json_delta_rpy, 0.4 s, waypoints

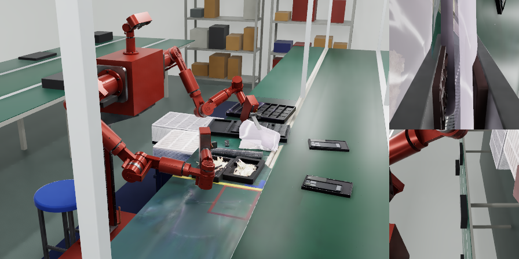R 319 17 152, -39 92 0, 0 0 -100, 71. L 490 387 83, 56 -71 -44, 27 -35 90, 9. Camera 896 -1679 841, -32 88 -34, 94 34 0

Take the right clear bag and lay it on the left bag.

{"right": {"position": {"x": -0.2, "y": 0.0, "z": 0.3}, "grip": 0.77}, "left": {"position": {"x": 0.7, "y": -2.3, "z": -7.0}, "rotation": {"roll": 0.5, "pitch": 0.8, "yaw": 0.0}, "grip": 0.56}}
